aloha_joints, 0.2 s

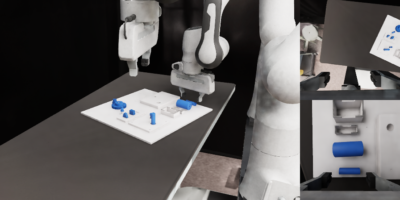R joints -6 10 1 -170 1 181 -26, 301 -280 43, 0 0 -100, 91 -42 -1, 67. L joints 1 -38 0 -157 1 120 44, 335 261 316, 1 1 -100, 4 -100 -1, 78. Camera 75 988 530, 29 -89 -37, -95 -31 0
[0.019, -0.664, 0.007, -2.747, 0.014, 2.092, 0.767, 1.00, -0.112, 0.183, 0.016, -2.974, 0.017, 3.152, -0.458, 0.86]

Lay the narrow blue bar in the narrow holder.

[0.019, -0.664, 0.007, -2.747, 0.014, 2.092, 0.767, 1.00, -0.110, 0.195, 0.015, -2.970, 0.015, 3.163, -0.460, 0.86]
